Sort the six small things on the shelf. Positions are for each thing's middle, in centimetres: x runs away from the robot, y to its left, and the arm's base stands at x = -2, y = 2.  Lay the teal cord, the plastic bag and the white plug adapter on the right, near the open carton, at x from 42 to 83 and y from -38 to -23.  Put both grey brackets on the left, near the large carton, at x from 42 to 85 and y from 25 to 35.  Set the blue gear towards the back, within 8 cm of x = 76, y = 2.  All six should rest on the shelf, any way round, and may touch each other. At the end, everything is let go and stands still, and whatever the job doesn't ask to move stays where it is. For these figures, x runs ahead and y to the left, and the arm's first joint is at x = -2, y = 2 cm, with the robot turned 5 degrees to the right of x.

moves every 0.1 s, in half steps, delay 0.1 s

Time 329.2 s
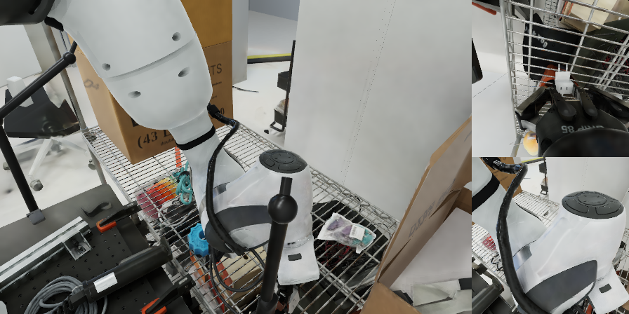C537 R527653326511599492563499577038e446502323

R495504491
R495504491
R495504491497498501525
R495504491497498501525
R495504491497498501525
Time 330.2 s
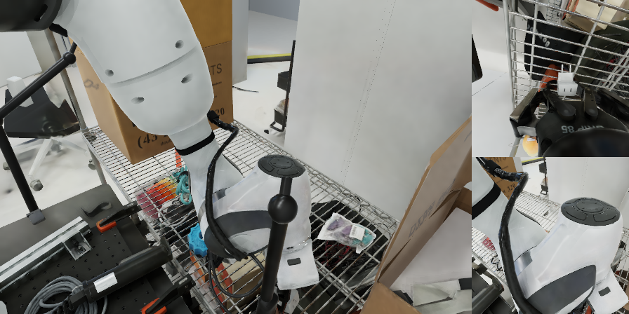C537 R526655325511599491562500579064e447503323

R500488504
R499490504
R497492503
R495496502
R494500500
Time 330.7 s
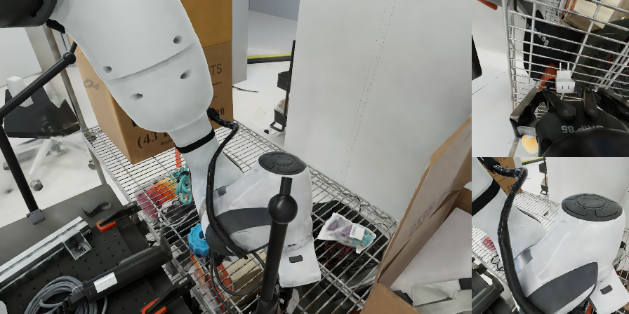C537 R527653325512599491561500579064e446502323

R490468503499496502500
R490434504499494502500
R484416530500468500500
R476408555498446499500
R463430580499428497500
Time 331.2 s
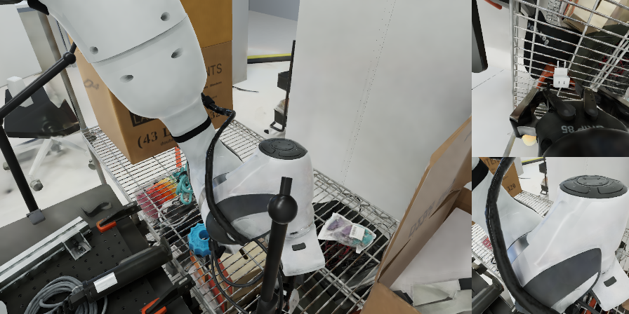C537 R528646328513599491555500583064e443498322

R454454598499420497500
R453478606501418498508
R458492610501416496508
R465498609502416494506
R469500608503414493500
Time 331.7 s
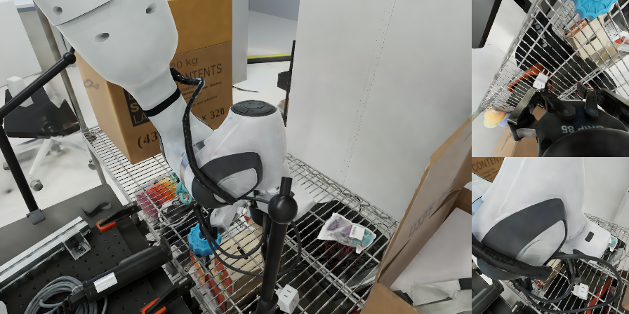C537 R520638347516599497509501600072e436491322

R473500605506414491500
R475498604506414491500
R477498605507416492500
R478500608507416494500
R479504610509416495500
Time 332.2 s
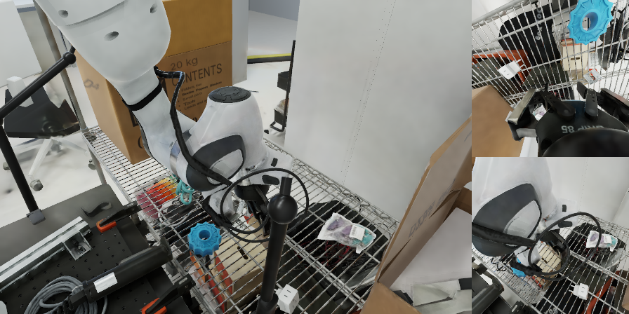C537 R513638367518598507456502590071e436491322

R484510614509416495500
R489522614510416496500
R492532615510416496500
R501552595512424498500
R506568576512430498500
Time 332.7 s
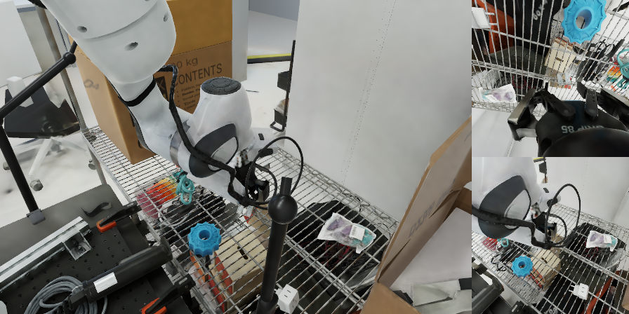C537 R505639386513598518416501555071e441494319

R517558548511454500500
R522542531509474499500
R526522521508490501500
R522506520507496499500
R520500519507498499500
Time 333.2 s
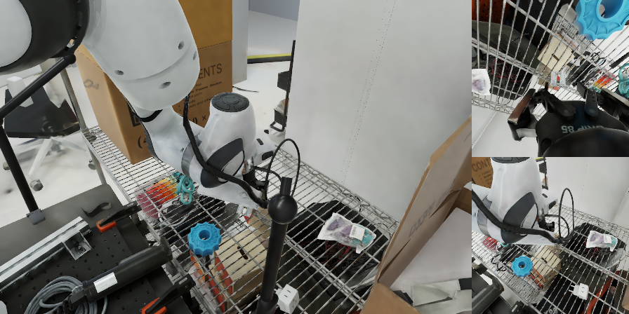C537 R504646392508597522406500533071e448503317

R517500516506498500500
R515502510
R511506504
R506506500
R500504500
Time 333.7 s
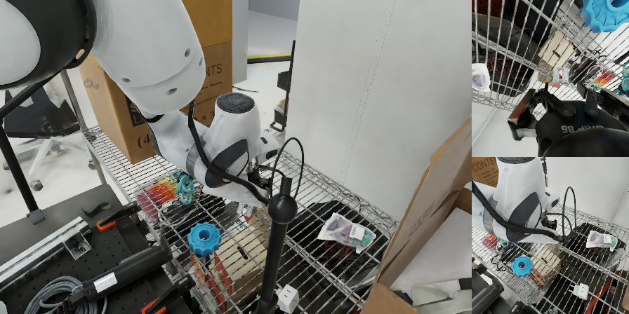C537 R506646394508596525405500532071e450504316

R497500503
R497498503
R497496501
hold
R499498497
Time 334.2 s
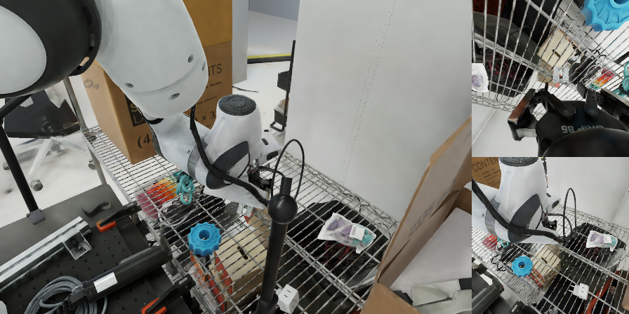C537 R506647394508596526405499532071e450505316

R499498497
R499498497
R499498497
R499498497
R499498497
R499498497
R499498497
R499498497
R499498497
R499498497
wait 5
R499512497500510500500
R501524496500518500500
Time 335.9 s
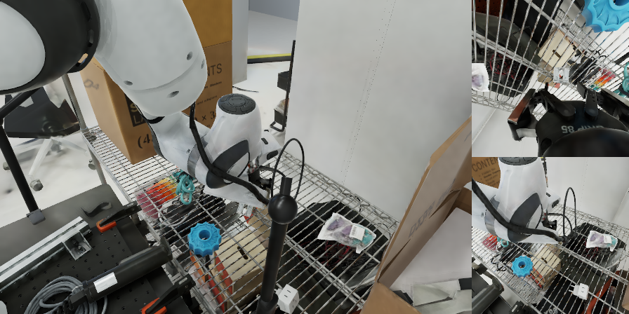C537 R506647394508597525405500532071e450505316

R503532499501516498500
R502534505503510499500
R503534510505506498500
R504534512507504499500
R504530512507504499500
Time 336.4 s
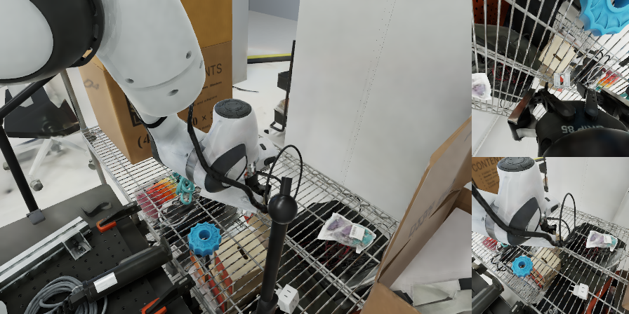C537 R506650392509597521407501538071e449505320

R504526512506502500500
R505520515506502500500
R507516516507502499500
R509514516507502499460
R509514516507502499460
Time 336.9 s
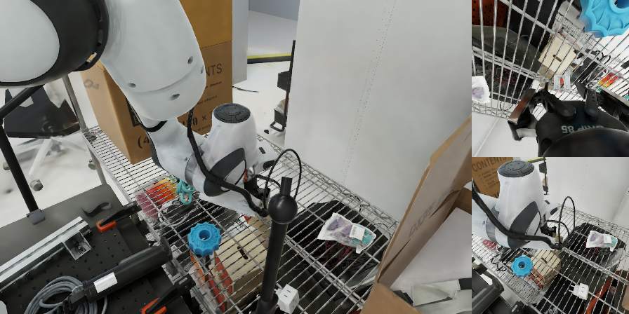C537 R506652392510597522408501538070e450507321

R507514514504502500460
R506512511504500500460
R505506509502500501460
R505502504500500500460
R499502502500500500460
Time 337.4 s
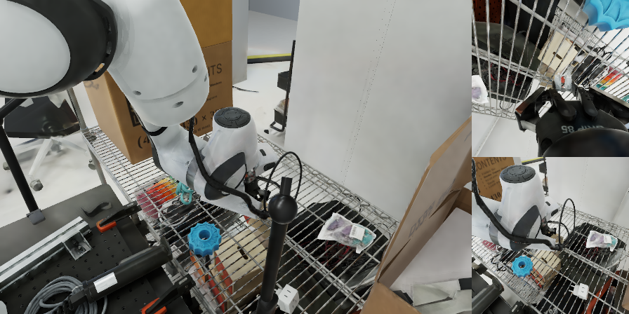C537 R507654393510596524408500539040e451508321

R497502501499500502460
R496502499
R496502499
R496502499
R496502499
R494472500
R494440500
R468400511499482502490
R446362517498466499490
R399372526497450497490
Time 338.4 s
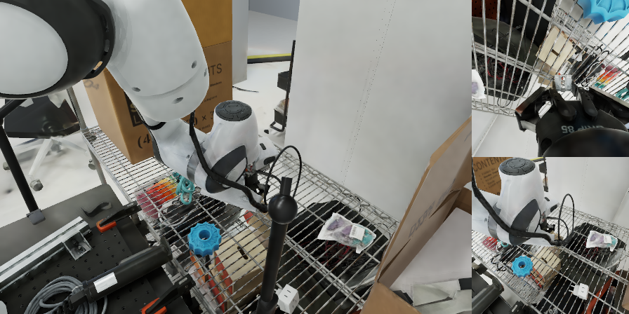C537 R505649398508596526407498536040e450507319

R361400530495440496490
R331440535495436496490
R318468539494434498490
R322482540495434496490
R328486541496434494490
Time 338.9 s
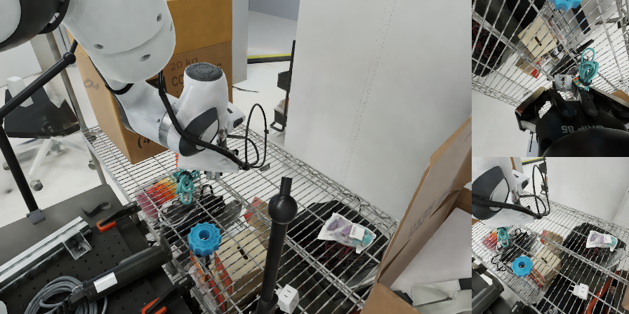C537 R480636410498596529400497503040e444497317

R336486542495436491490
R342486544495436491490
R355492543495438491490
R368496539497442490490
R392520532499448491490
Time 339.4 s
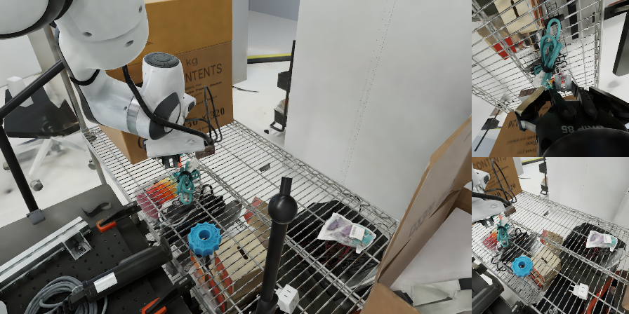C537 R448635423488596526406497466040e441497324

R409542524499452493490
R439564512500458496490
R467578508500464496490
R493576506501474496490
R506570507503484497490
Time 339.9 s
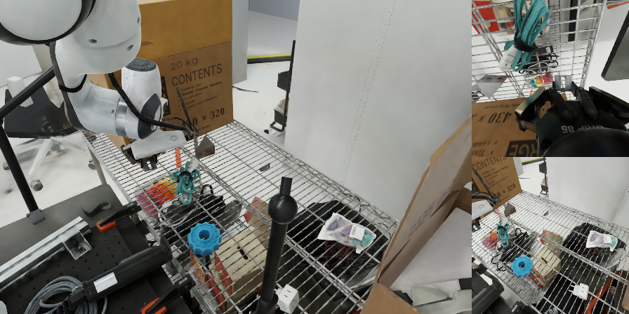C537 R431644427484597520417497444040e441501332

R511554509506490496490
R511538509506492496490
R511524509506494496490
R510514508504494495490
R510504508505494493490
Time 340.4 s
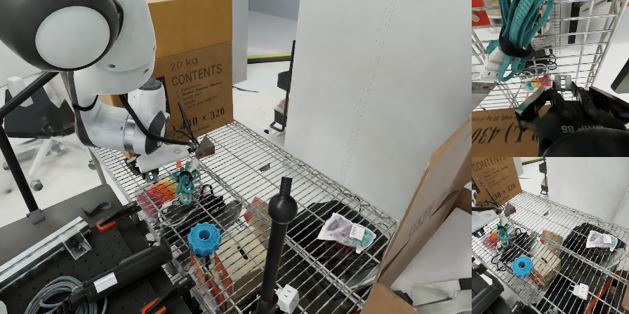C537 R431654427482596519419496442040e444508337

R510500506505494493490
R509498504504494495490
R510498502504494495490
R509498499504494495490
R509498499504494495490
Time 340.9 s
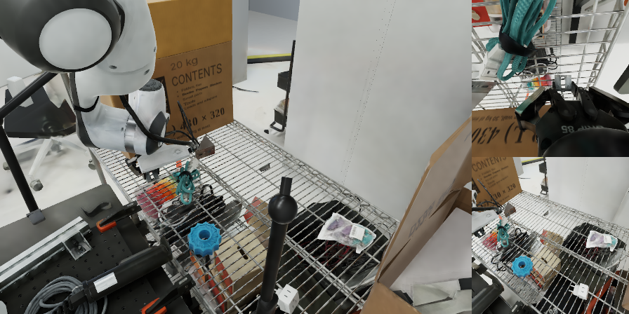C537 R431654428482596520419497441040e444509338

R509498499504496495490
R507498499
R503498497
R502498494
R502498494
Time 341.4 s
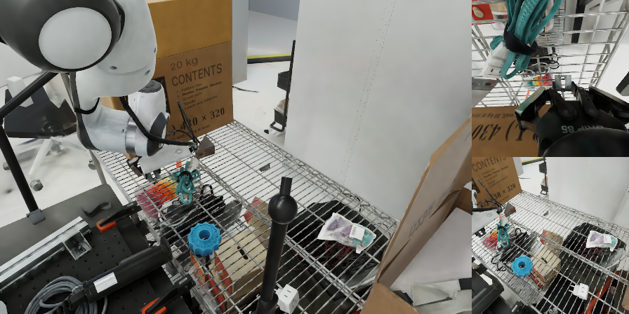C537 R432654429484596522420500440040e444509338

R503498493
R503498493498500499525
R503498493498500499525
R503498493498500499525
R500496494498500499519
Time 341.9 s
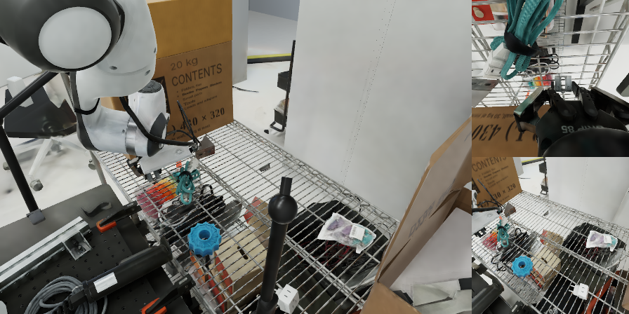C537 R433655428484596522420500440050e444509339

R496494499498500499510
R496494500
R496494499
R499494497
R499494497
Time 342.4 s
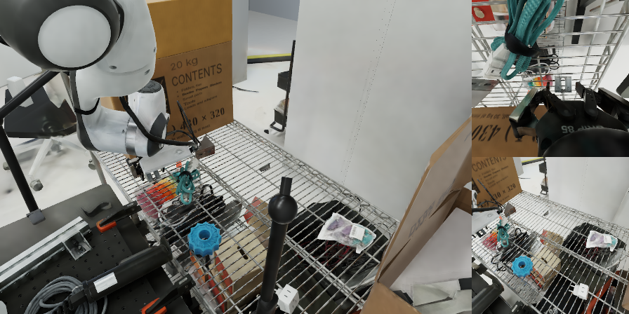C537 R433655428484596521420500439065e443509339

R498496495
R498498495
R497500497
R501470498499506502500
R503438499499510502500
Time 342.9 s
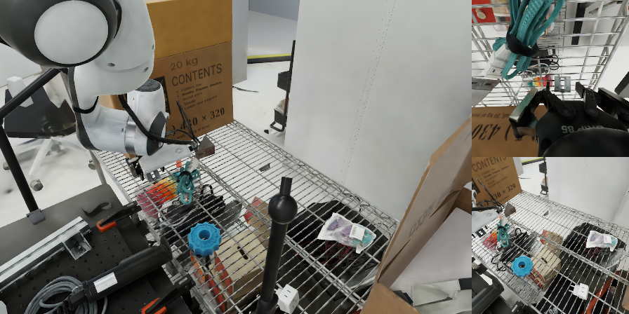C537 R433654428485597521421500439065e442507338

R525412491496530499500
R549400481493550497500
R579418465490564494500
R598440455487570495500
R608468451487572495523
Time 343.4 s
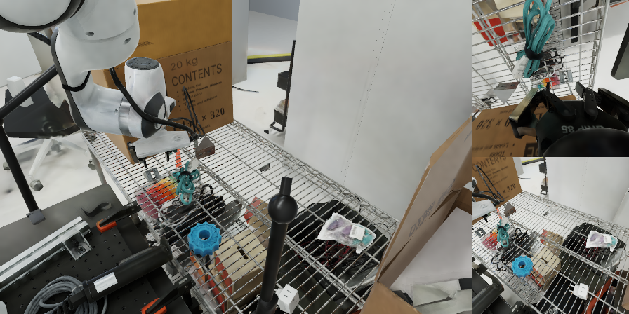C537 R440641427490597521409500459065e437498334

R612490452486574497523
R595510463489566500521
R577522475491556501511
R546520493494536500500
R526516504496522500500
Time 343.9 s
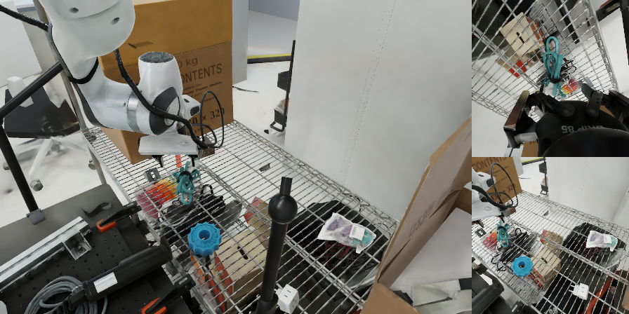C537 R458639418500599515400500498088e433493332

R511512511497510501500
R506510513499506502500
R506510511
R507510509
R505510509
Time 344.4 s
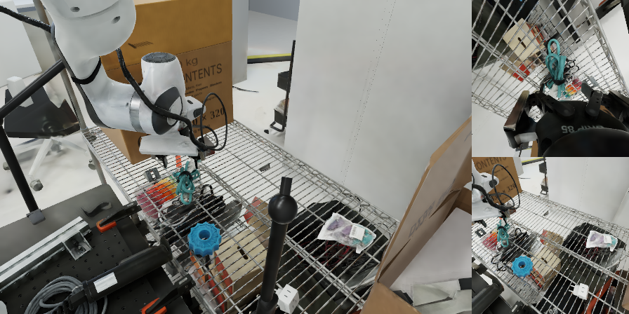C537 R459639418501599514400500505088e432493334

R503510510
R500510506
R500508504
R499504502
hold
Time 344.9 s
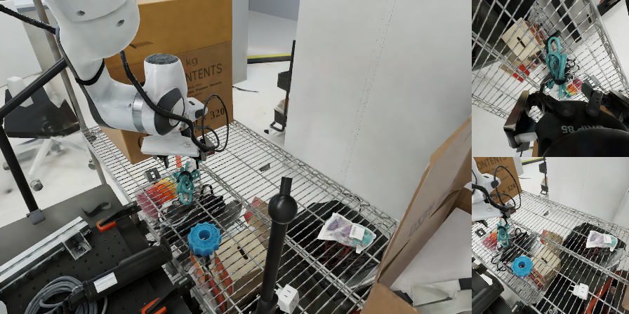C537 R460641419500599514400500506088e433494335

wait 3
R501512503501502498500
R504528506501504498500
R503540508
R501548509
R501548509
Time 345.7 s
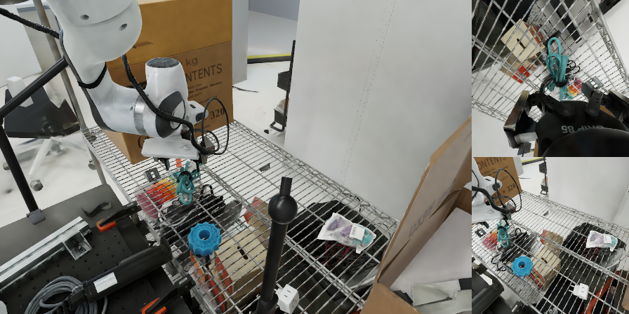C537 R460644419501599513400500507088e433496337

R503546508
R505540509
R505534509
R505524509
R503514508
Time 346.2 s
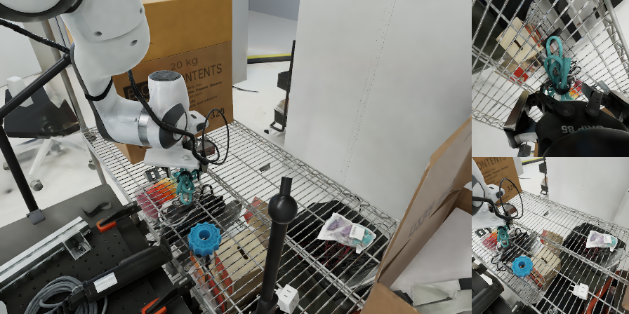C537 R460651419500599512400499508088e435500340

R503506508
R503502508
R501502507505500498460
R502502505503500499460
R501504503503500499460
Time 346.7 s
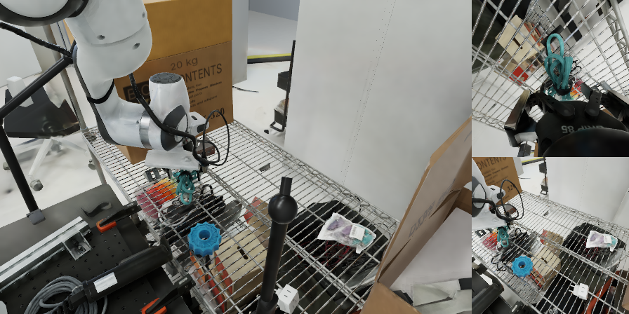C537 R460652419501599513400500508081e436502341

R499504502503500499460
R502502501502500501460
R500500500500500500460
R500500500500500500460
R501500498500500500460
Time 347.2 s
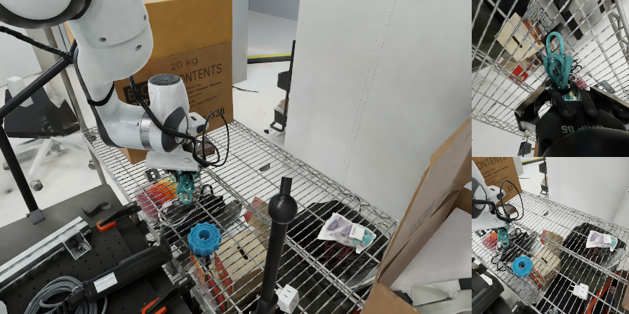C537 R460652420501599514400500508043e436502341

R501500498500500500460
R501500498500500500460
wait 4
R503468497
R504438495
R534408469500524500490
R564384437497548501490
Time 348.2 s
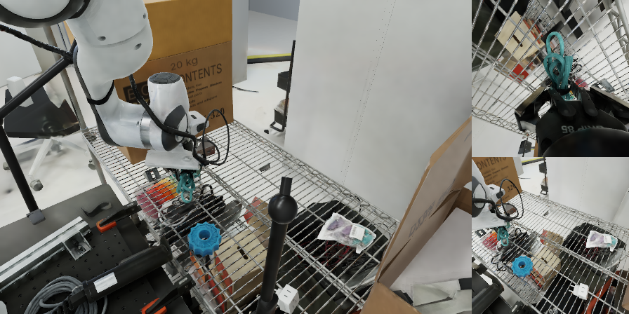C537 R461650421501599516400500509042e436501340

R596400396495566502490
R611424370495576502490
R615452359495580502490
R614474356494580504490
R614482362496582505490
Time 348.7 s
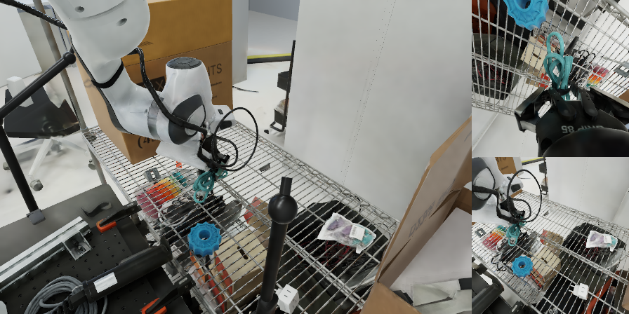C537 R483638406508599514412501548042e434493331

R613484369499582504490
R617482375499582504490
R621480381501582503490
R624480386500582504490
R625486387500582504490
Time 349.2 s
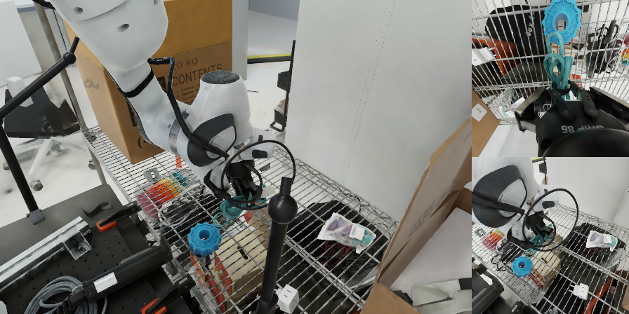C537 R507638381514599508448501585042e436493326

R626492391500582506490
R625498393501580507490
R619504401501576507490
R615508408502572505490
R600520422502566505490
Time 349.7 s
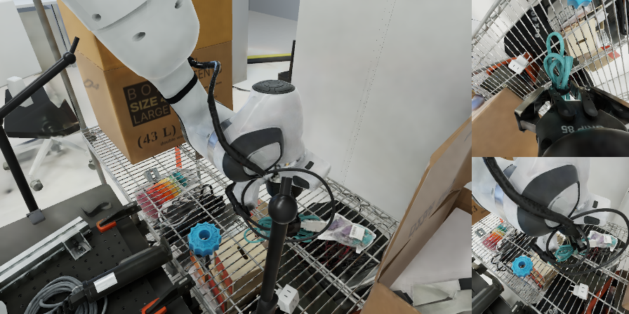C537 R532636359517599500496501600042e441496323

R590530433504560506490
R569548452503550508490
R552562467503542508490
R530568484503528508490
R516566498504516506490
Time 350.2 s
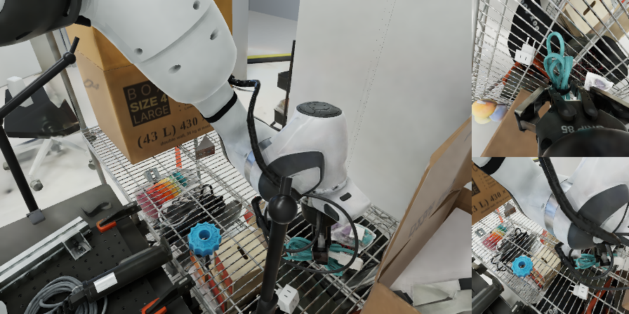C537 R547642346516599494528501596042e448505323

R505552504504508506490
R503538508505506504490
R503524508505504504490
R503516508506504502490
R501508507506504502490
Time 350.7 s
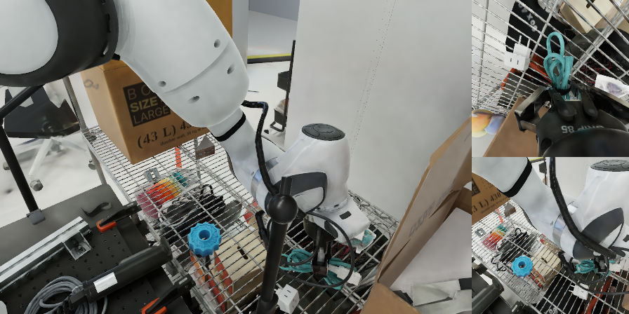C537 R548651345515599493532502595042e452513325

R500506506506504502490
R498506506505502504490
R498506506505502504490
R498506506505502504490
R498506506505502504490
R496506505
R497506503
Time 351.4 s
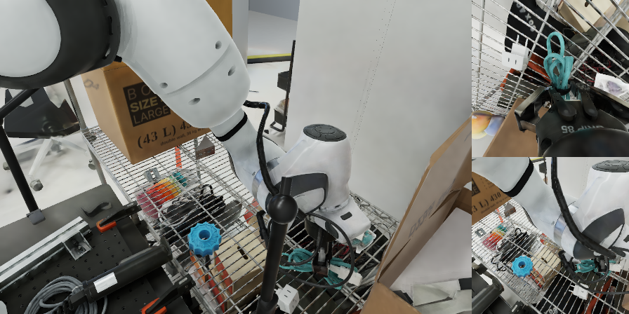C537 R549651345515599494534501594042e452513325

R495506502
R495506502
R495506502
R495506502
R495506502
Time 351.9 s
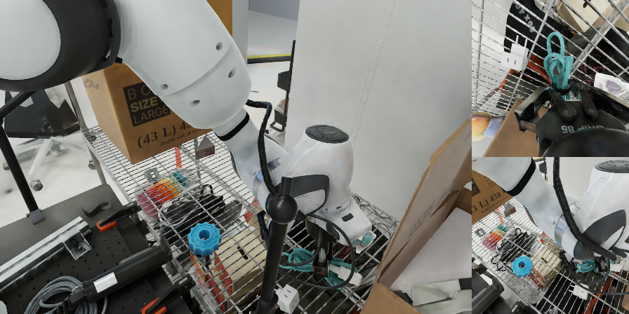C537 R549651345514599495534500594042e453513324

R495506502
R495506502499498502525
R495506502499498502525
R495506502499498502525
R495504502499498502519
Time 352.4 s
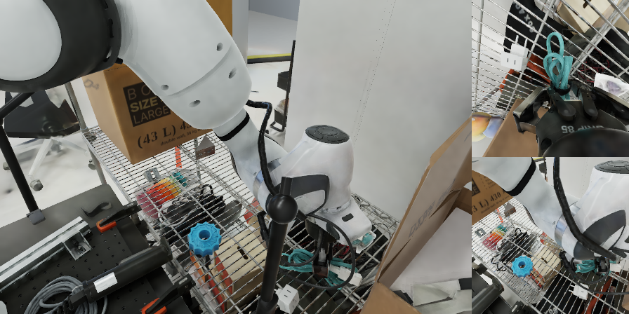C537 R549652346514599495534500594052e453513324

R496500499499500502510
R499494497
R499490497
R499492497
R497492497
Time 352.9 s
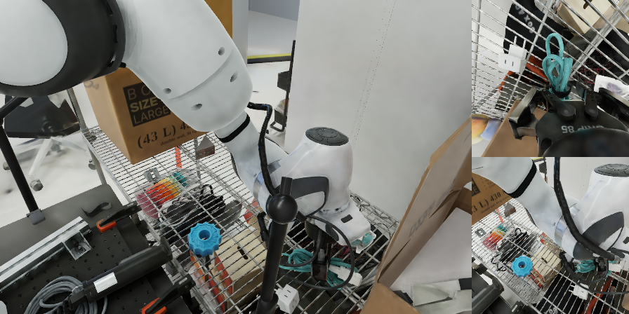C537 R549653346513599495533500594067e453514325

R497494497
R497494497
R497494497
R497494497
R494458500
R491424501
R445412519501476503500
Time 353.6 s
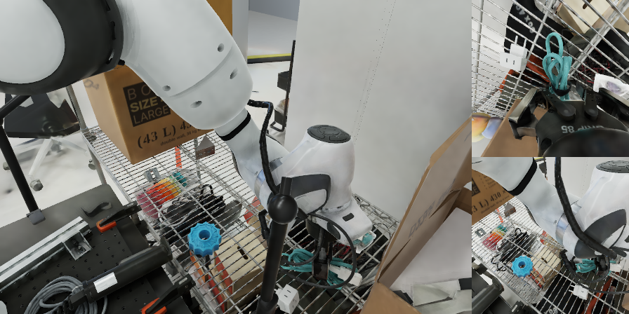C537 R549651346513599495534500594067e452512324

R397412536502452505500
R349442554501434509500
R323466560501424509500
R315484557499418508521
R318492556500416506521
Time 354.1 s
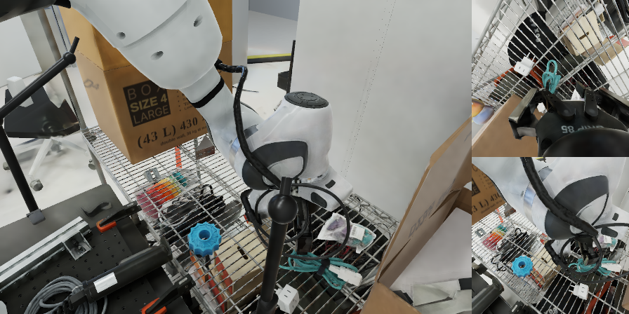C537 R532639355508600500502500600068e444499322

R324494552500414504519
R330492552499414504509
R340498550499418502500
R349504549499422502500
R386522538500434500500
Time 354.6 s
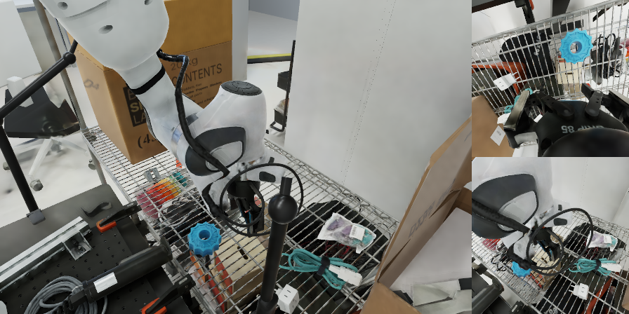C537 R500640367500600501451499587088e435490321

R419538525499444497500
R458532513501464496500
R484524509502480494500
R501516509504490495500
R506512511504494495500
